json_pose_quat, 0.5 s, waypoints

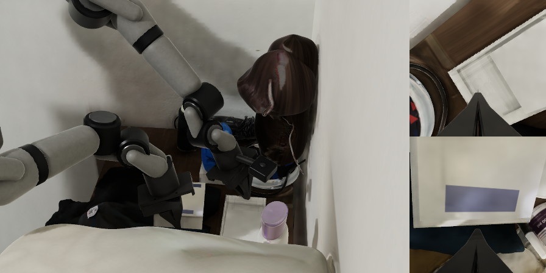R 439 -108 103, 27 -7 -96, 93 28 24, 0. L 555 61 46, 37 -2 -93, -52 -83 -19, 0. Camera 597 -948 934, -10 80 -59, 99 13 0
{"right": {"position": [0.439, -0.108, 0.103], "rotation": [0.130, 0.599, 0.788, 0.051], "gripper": 0.000}, "left": {"position": [0.555, 0.061, 0.046], "rotation": [0.043, -0.940, 0.285, -0.184], "gripper": 0.000}}

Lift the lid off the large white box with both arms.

{"left": {"position": [0.560, 0.057, 0.030], "rotation": [0.034, -0.937, 0.291, -0.188]}}
